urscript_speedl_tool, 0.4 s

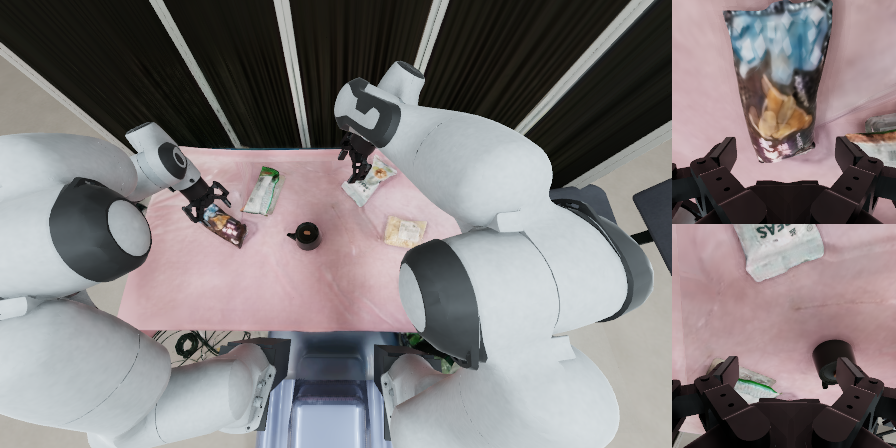R 22 657 452, -40 91 -13, 32 0 -95, 85. L -417 773 351, 24 92 -31, 56 13 82, 85. Camera 851, -1 93 38, 100 1 0

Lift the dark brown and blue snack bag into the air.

speedl(in_tool([0.000, 0.000, 0.000, 0.00, 0.00, 0.00]), a=5) # right
rq_move(0) # right
speedl(in_tool([0.007, 0.002, 0.015, 0.00, 0.00, 0.00]), a=5) # left
rq_move(0) # left
